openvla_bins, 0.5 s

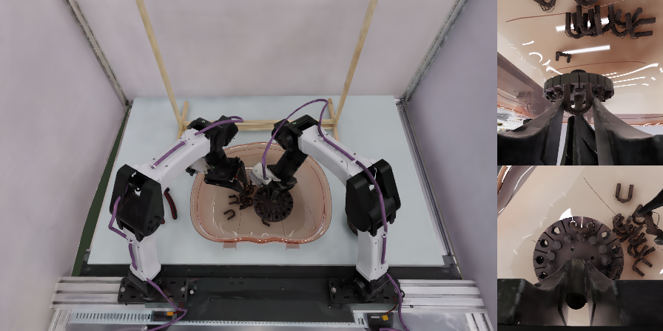R 71 88 924, -50 77 40, -64 -64 43, 15. L -23 62 946, 26 61 75, 27 -79 55, 30. Camera 976, -4 -52 -85

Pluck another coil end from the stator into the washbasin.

129 131 139 130 130 126 0 122 129 133 129 128 129 0
